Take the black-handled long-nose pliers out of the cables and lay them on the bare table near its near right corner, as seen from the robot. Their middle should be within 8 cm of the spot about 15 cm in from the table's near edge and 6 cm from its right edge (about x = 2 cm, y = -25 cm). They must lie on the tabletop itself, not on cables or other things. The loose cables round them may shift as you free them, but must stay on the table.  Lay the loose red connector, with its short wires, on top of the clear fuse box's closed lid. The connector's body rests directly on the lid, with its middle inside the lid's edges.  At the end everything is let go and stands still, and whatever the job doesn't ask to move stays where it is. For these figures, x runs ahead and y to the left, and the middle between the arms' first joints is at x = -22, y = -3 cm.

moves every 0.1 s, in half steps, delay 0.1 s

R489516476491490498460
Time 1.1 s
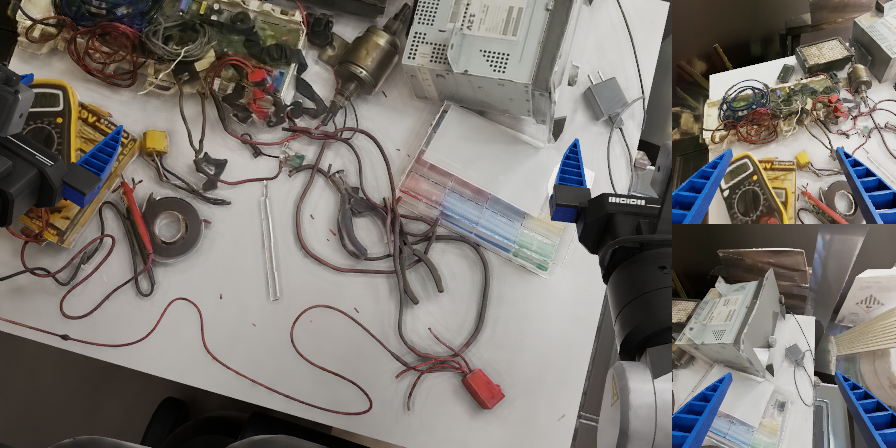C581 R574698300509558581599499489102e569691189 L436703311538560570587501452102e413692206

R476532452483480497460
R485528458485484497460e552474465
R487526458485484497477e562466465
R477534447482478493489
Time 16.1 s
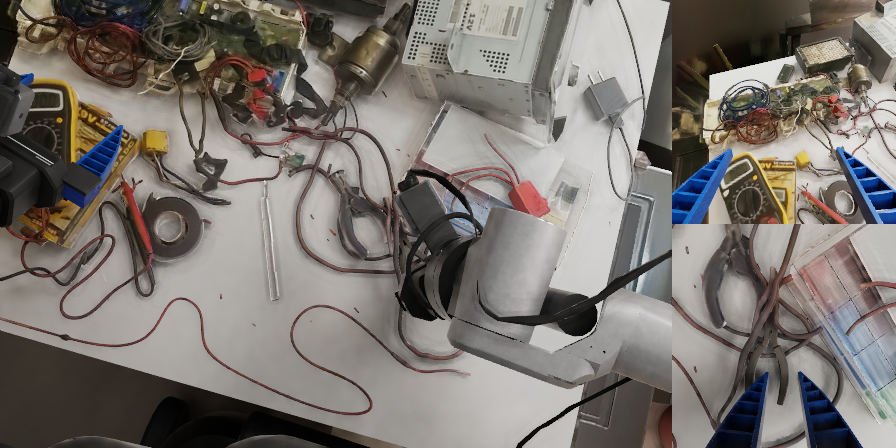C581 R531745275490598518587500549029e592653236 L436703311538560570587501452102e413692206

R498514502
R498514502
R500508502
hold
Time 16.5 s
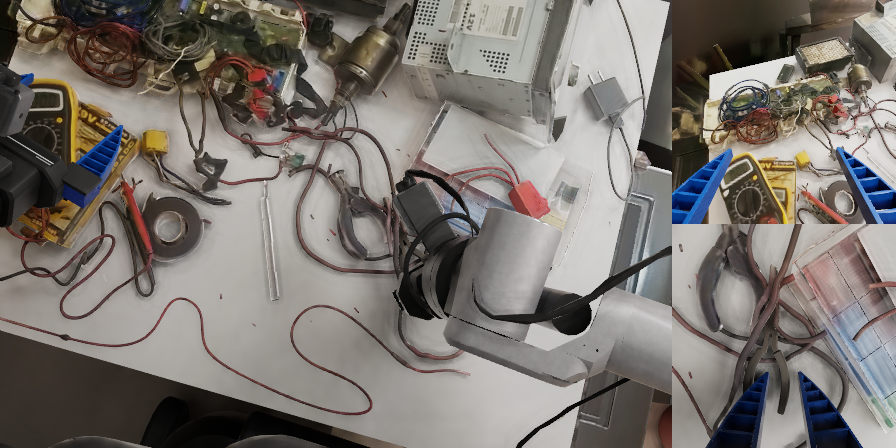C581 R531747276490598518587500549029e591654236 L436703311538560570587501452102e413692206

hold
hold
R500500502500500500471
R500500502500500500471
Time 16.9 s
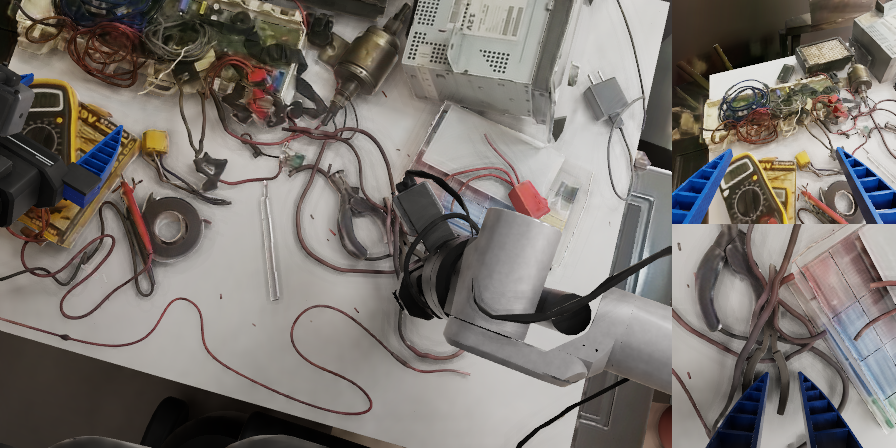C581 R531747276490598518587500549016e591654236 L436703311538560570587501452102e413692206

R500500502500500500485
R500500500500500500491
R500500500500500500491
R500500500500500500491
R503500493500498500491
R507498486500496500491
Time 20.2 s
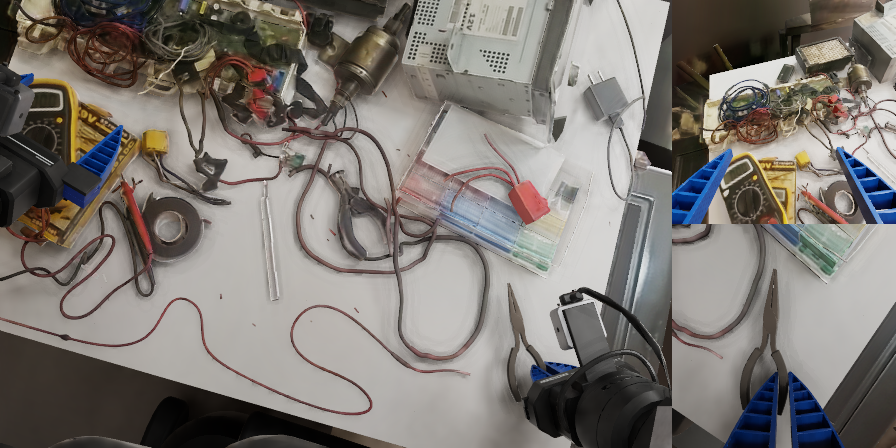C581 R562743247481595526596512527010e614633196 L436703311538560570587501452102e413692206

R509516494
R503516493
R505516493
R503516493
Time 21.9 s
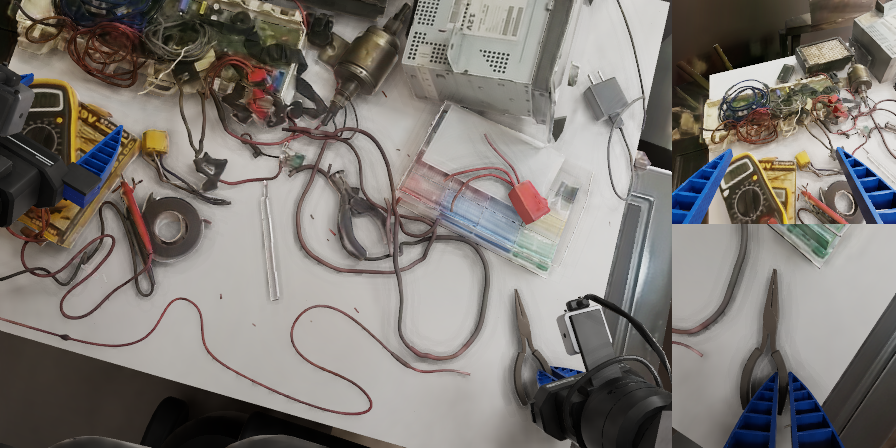C581 R564748246481595525596512527010e614635196 L436703311538560570587501452102e413692206

R500500500500498500523
R502500500500500500518
hold
hold
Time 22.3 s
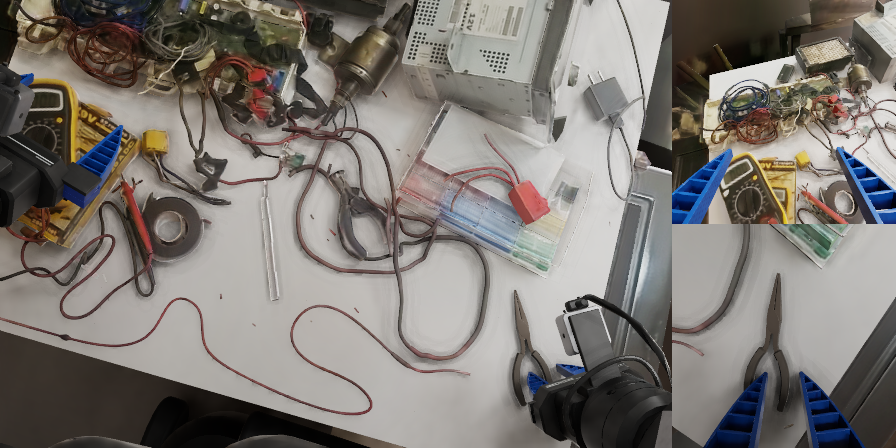C581 R564748246481595525595512528032e614635195 L436703311538560570587501452102e413692206

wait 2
R500472500
R500444500
R500412512
R502396522
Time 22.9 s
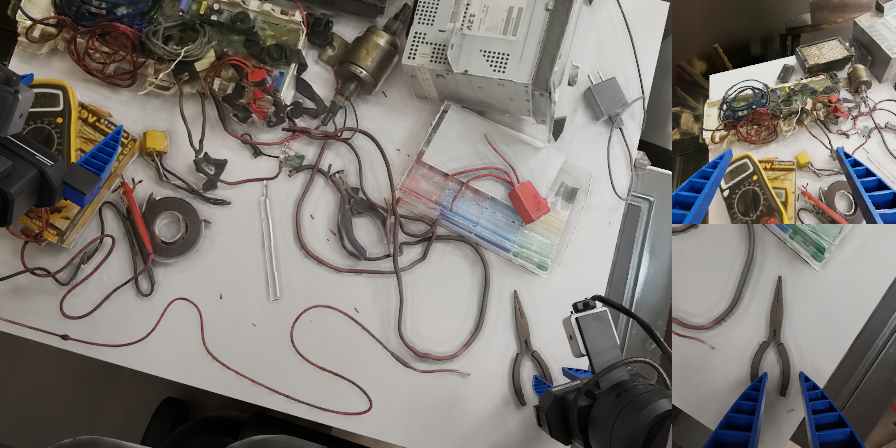C581 R564739245481595524596513526032e614628194 L436703311538560570587501452102e413692206

R502432522
R501476514
hold
hold
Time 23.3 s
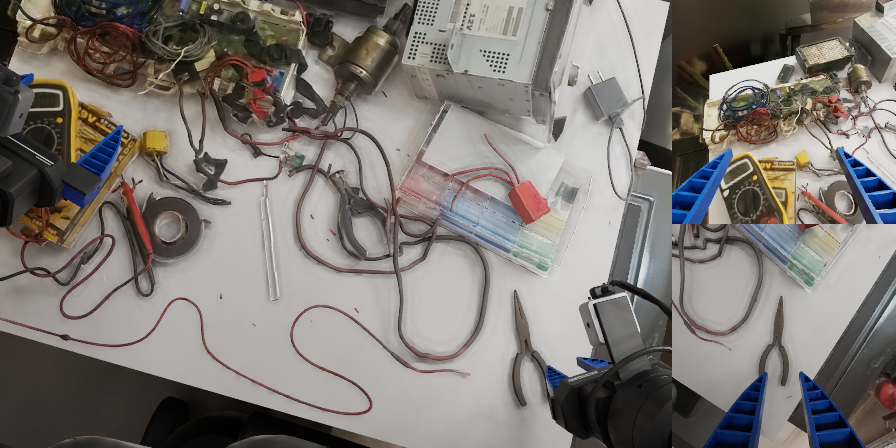C581 R565730247481595525596512527032e614621193 L436703311538560570587501452102e413692206

hold
hold
hold
hold
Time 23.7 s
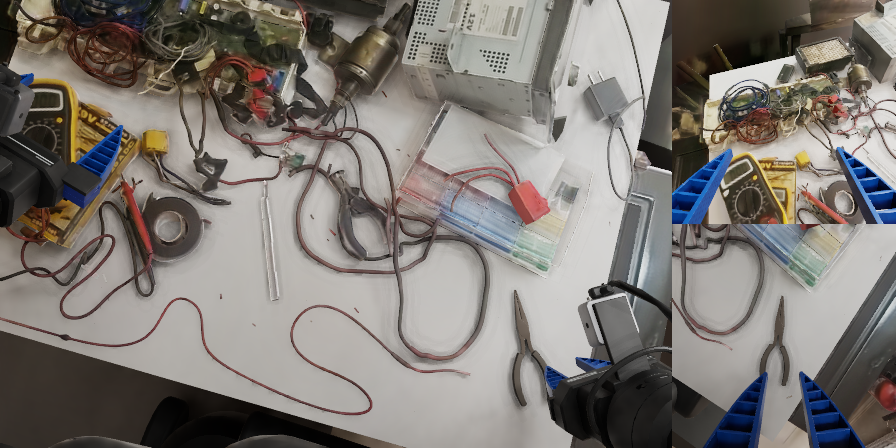C581 R565730247481595525596512527032e614621193 L436703311538560570587501452102e413692206

hold
hold
hold
hold
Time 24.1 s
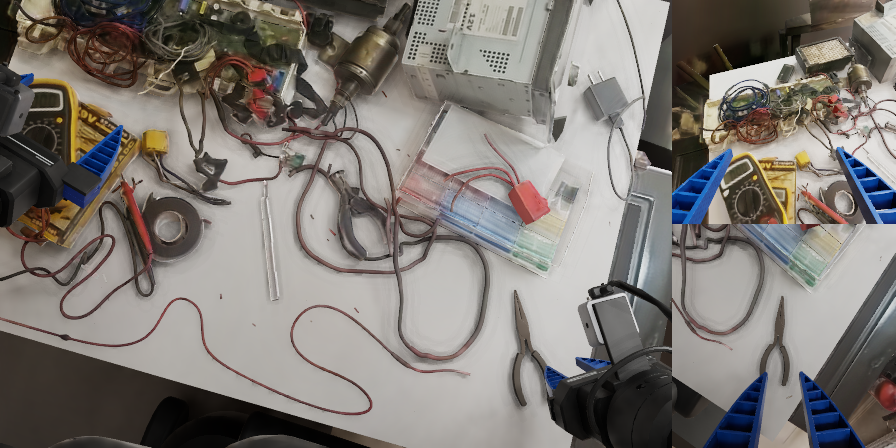C581 R565730247481595525595512527032e614621193 L436703311538560570587501452102e413692206

hold
hold
hold
hold
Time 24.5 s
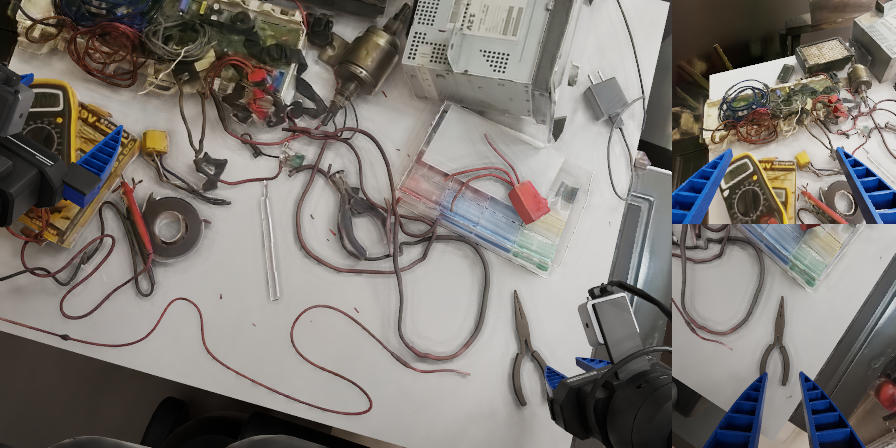C581 R565730247481595525595512527032e614621193 L436703311538560570587501452102e413692206

done
